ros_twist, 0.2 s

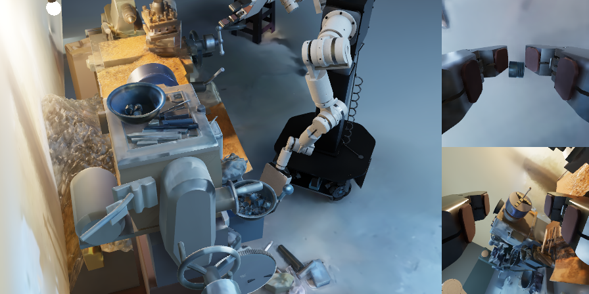R 534 177 1033, 29 95 8, 46 -6 -89, 101. L 198 450 60, 16 33 -93, 91 -42 0, 27. Base. Head 10 62. Camera -377 2267 2258, 31 -67 -67, -91 -41 0

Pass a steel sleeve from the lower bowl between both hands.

right_twist: {linear: {x: 0.000, y: 0.000, z: 0.000}, angular: {x: 0.00, y: 0.00, z: 0.00}}
right_gripper: {position: 0.101}
left_twist: {linear: {x: -0.020, y: 0.017, z: -0.029}, angular: {x: 0.02, y: 0.02, z: 0.03}}
left_gripper: {position: 0.026}
cmd_vel: {linear: {x: 0.000, y: 0.000}, angular: {z: 0.00}}
head: {pan: 0.00, tilt: 0.00}
